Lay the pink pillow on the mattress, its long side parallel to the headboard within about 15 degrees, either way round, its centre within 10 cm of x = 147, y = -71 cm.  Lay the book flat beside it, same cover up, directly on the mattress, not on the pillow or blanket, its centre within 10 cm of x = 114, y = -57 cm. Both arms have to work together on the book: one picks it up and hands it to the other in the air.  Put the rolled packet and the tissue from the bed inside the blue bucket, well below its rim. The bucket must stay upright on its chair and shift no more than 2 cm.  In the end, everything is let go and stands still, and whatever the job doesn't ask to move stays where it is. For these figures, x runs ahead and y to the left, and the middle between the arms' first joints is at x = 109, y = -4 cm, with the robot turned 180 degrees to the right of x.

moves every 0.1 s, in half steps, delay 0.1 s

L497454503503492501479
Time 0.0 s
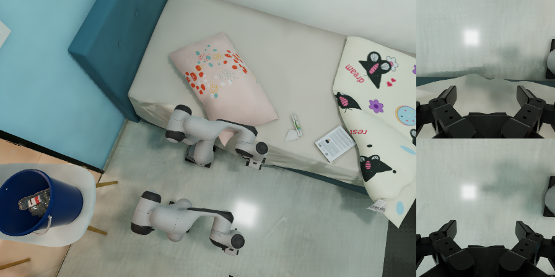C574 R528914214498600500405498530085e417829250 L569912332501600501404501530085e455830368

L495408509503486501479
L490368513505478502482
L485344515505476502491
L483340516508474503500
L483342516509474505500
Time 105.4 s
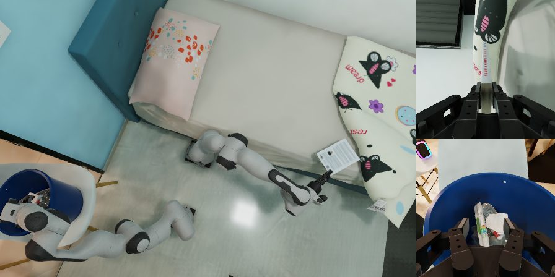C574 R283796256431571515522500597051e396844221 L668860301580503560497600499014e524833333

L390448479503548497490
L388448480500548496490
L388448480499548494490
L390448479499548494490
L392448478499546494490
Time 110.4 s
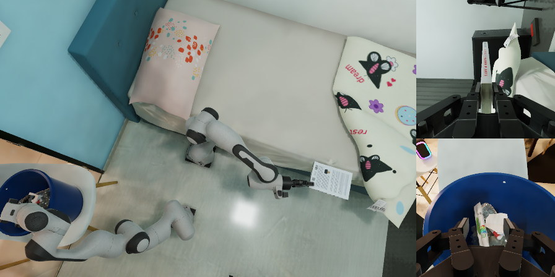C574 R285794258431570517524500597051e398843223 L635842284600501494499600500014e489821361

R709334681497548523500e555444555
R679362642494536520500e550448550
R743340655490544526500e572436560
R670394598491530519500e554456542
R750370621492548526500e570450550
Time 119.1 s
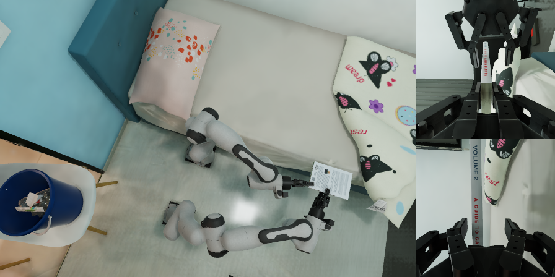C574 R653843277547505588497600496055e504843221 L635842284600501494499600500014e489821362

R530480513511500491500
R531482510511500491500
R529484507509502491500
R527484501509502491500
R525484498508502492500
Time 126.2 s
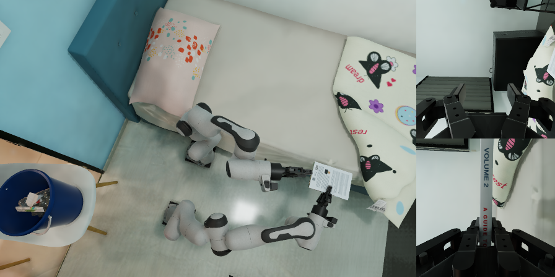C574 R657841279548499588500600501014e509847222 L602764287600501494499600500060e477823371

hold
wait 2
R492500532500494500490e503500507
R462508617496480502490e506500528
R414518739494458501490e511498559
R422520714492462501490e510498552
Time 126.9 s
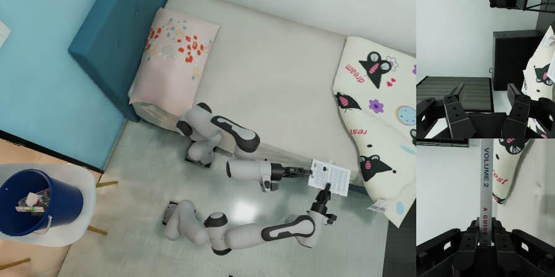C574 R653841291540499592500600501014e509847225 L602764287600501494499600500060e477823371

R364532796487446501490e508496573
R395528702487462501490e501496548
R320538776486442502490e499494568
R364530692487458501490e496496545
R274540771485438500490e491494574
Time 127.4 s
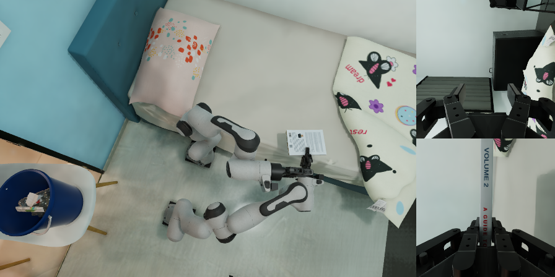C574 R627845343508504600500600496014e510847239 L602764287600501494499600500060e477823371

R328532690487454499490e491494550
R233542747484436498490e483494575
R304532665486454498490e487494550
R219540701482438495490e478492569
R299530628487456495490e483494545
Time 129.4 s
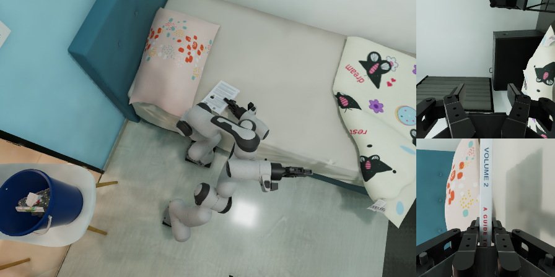C574 R522856416435521573514598484014e501845267 L602764287600501494499600500060e477823371

hold
hold
hold
hold
hold
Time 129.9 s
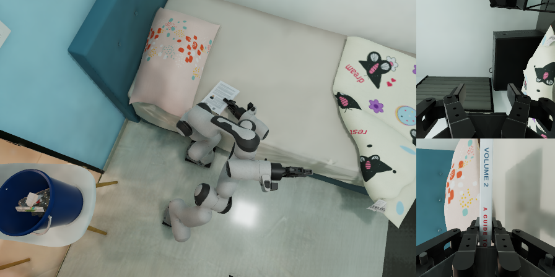C574 R522857415435521573513598484014e501845267 L602764287600501494499600500060e477823371

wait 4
R502498504
R502498504
R502498504
R502498504
R502498504
R502498504
R502498504
R499510507501502497490
R496524511498502496490
R495524509
R491534510498500495490
R490536511497500493490
R490538511495500493490
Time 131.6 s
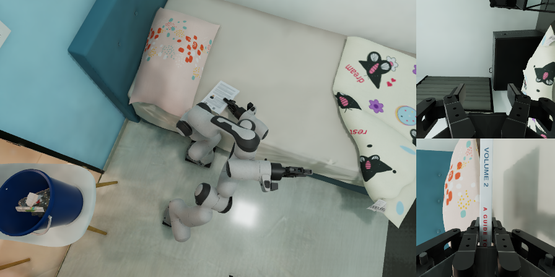C574 R522860417435522573514598484014e502846267 L602764287600501494499600500060e477823371

R490530507496500495490
R492528506496500495490
R493530505497500493490
R493532505497502493490
R493534505495502493490
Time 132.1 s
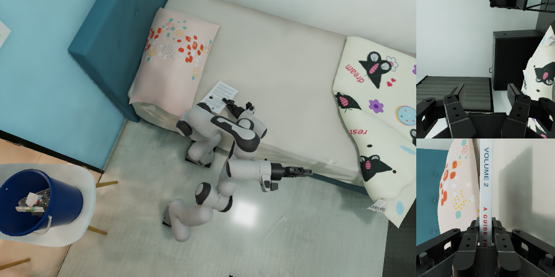C574 R521863418435523573515597483014e502846268 L602764287600501494499600500060e477823371

R493532505495500493490
R495528502495500493490
R498522501498500495490
R500518500498502495490
R500516500498502495490
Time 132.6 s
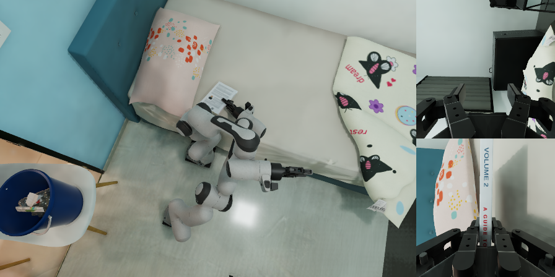C574 R520865419435524572516597482014e502847269 L602764287600501494499600500060e477823371

R500516500498502495490
R497516499
R497514499
R497508497
R498502496
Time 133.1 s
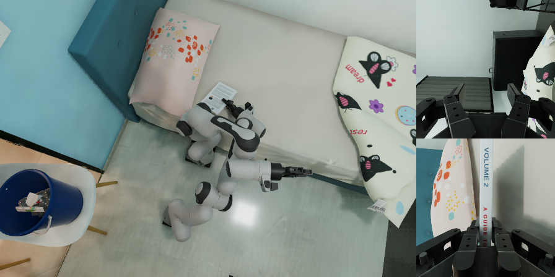C574 R520867419436525573517597481014e502847269 L602764287600501494499600500060e477823371

R498498495
R498496496
R498496496
hold
hold
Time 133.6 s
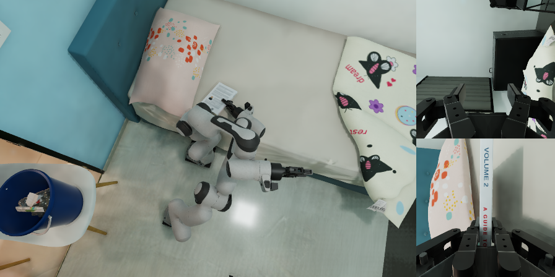C574 R520867419437528573519596480014e501846269 L602764287600501494499600500060e477823371

hold
hold
hold
hold
hold
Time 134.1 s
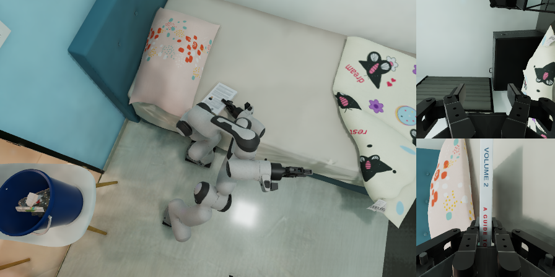C574 R520867419437527573519596480014e501845269 L602764287600501494499600500060e477823371

hold
hold
R498502501490500491540
R499506503479500483540
R497510503469500474540
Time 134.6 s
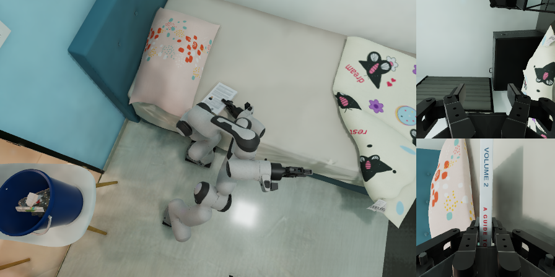C574 R520867419437529572520596479024e500845270 L602764287600501494499600500060e477823371

R494508507465498470536
R492506506462498469527
R495510504459498468517
R501510502470498476508
R507510501480500485500
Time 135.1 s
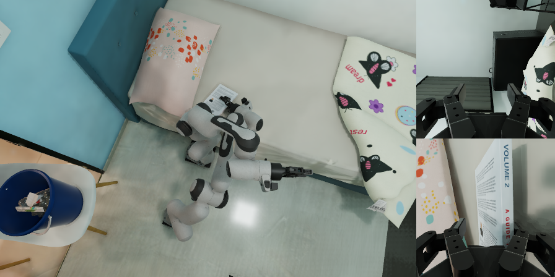C574 R518867420445554564537584461060e496844273 L602764287600501494499600500060e477823371

R520512487488500492500
R534514472489500496500
R543514459489498496500
R546508451492498497500
R545498449492498497500
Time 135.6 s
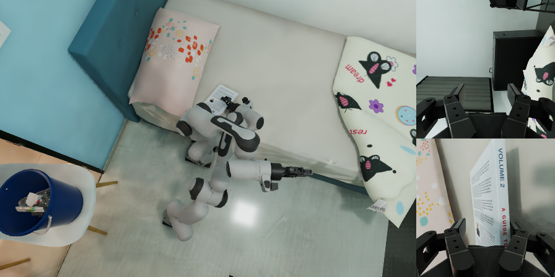C574 R523868416446556563537583458060e496844273 L602764287600501494499600500060e477823371

R538490453494496496500
R526488460496496495500
R526478460496496495500
R529470457497496497500
R521478464497494497500
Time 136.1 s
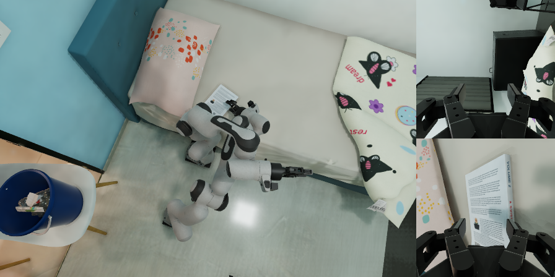C574 R530863409447557563538582457060e496842270 L602764287600501494499600500060e477823371

R515490476497496499500
R505502487496496500500
R499510494496496500500
R498512495496496500500
R498512496496496500500
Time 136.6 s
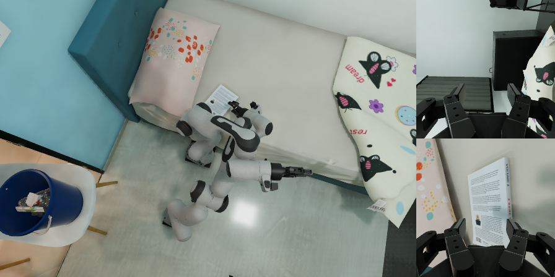C574 R531861407447557563538582457060e496842269 L602764287600501494499600500060e477823371

R501510497
R504508498
R504508500
R505506502
R504504505
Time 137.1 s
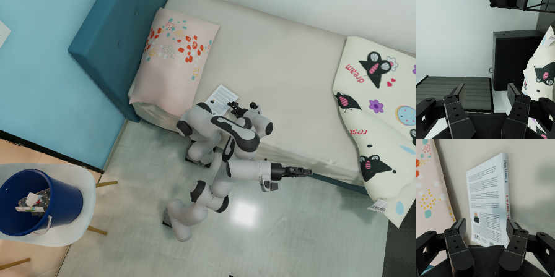C574 R531862406446558561538582457060e497842269 L602764287600501494499600500060e477823371

R502502505
R502500504
hold
hold
hold
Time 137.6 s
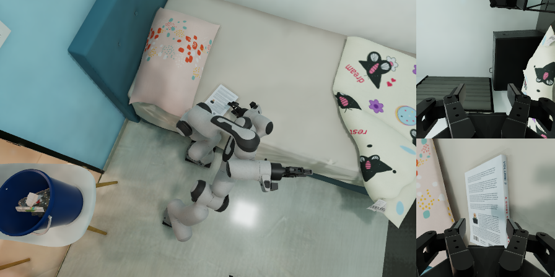C574 R531863406446558561539581457060e497843270 L602764287600501494499600500060e477823371

hold
hold
hold
hold
hold
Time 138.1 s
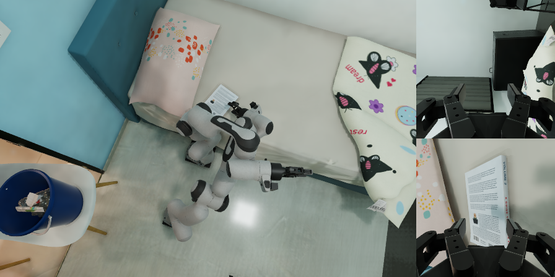C574 R531862406446558561539581457060e497843270 L602764287600501494499600500060e477823371

hold
hold
hold
hold
hold
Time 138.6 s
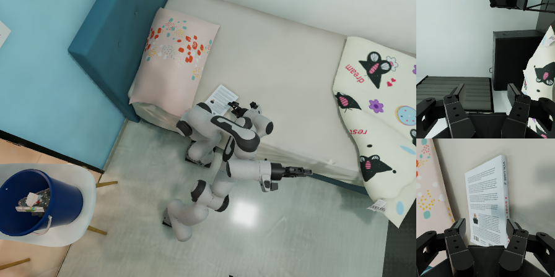C574 R531862406446558561539581457060e497843270 L602764287600501494499600500060e477823371

hold
hold
hold
hold
hold
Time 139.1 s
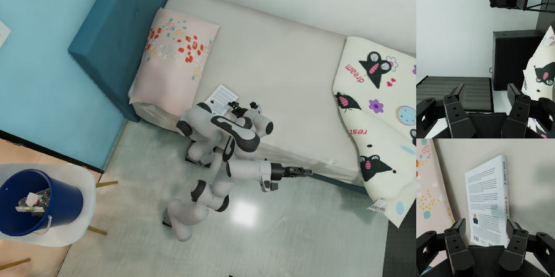C574 R531862406446558561539581457060e497843270 L602764287600501494499600500060e477823371

done
